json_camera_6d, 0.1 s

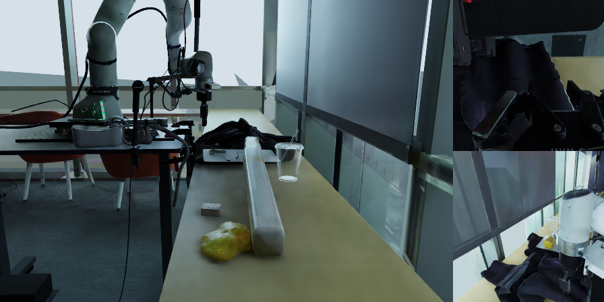R -109 -136 1834, -1 98 22, -1 -22 98, 55. Camera 365, 0 -98 -22
{"arm": {"position": [-0.109, -0.136, 1.834], "rotation": [-1.000, -0.003, -0.010, -0.009, -0.215, 0.976], "gripper": 0.055}}

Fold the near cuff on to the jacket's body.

{"arm": {"position": [-0.111, -0.137, 1.833], "rotation": [-1.000, -0.002, -0.009, -0.008, -0.216, 0.976], "gripper": 0.055}}
